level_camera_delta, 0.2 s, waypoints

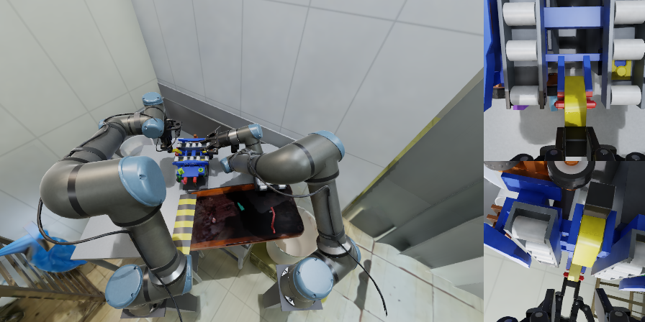R -194 733 700, -90 43 6, 6 24 -97, 40. L -369 755 695, -3 100 2, 5 2 -100, 21. Camera 951, 2 77 63, 100 -2 0

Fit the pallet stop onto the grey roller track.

R500500500500500500499 L500506500500500501479
